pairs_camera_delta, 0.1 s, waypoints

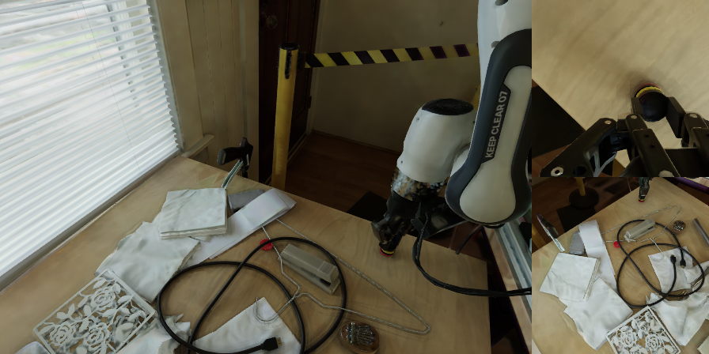R 287 151 709, -1 77 64, -92 24 -31, 30. Camera 600, 1 -77 -64

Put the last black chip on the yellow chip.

position x=+0 y=-1 z=-2 rotation rx=+0.1 ry=+0.2 rz=+0.2 grip=+40
